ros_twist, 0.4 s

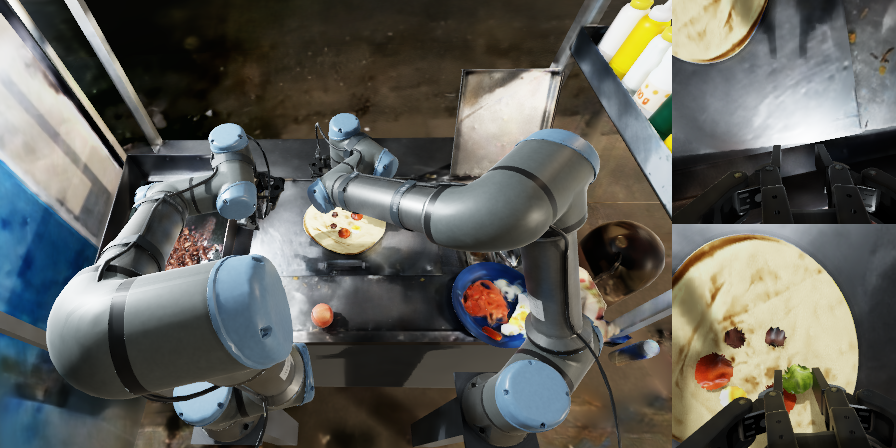R 565 40 276, 0 0 -100, 100 -4 0, 27. L 440 281 356, 0 0 -100, -98 20 0, 31. Camera -114 38 1181, 55 3 -83, 2 -100 -2

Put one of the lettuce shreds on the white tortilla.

right_twist: {linear: {x: 0.000, y: 0.001, z: -0.038}, angular: {x: 0.00, y: 0.00, z: 0.00}}
right_gripper: {position: 0.022}
left_twist: {linear: {x: 0.000, y: 0.000, z: 0.000}, angular: {x: 0.00, y: 0.00, z: 0.00}}
left_gripper: {position: 0.031}
